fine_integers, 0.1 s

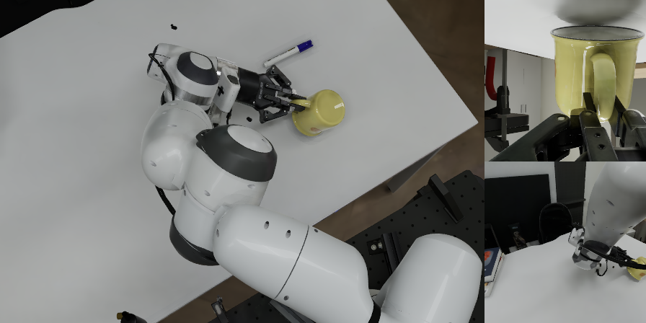R 478 -152 101, -57 -72 -40, 78 -62 0, 18. Camera 107 215 1453, 23 -13 -96, -51 -86 0
47832,-15152,10141,20678,9987,-13520,1805

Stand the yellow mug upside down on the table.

48299,-13241,7006,21422,10020,-13075,18
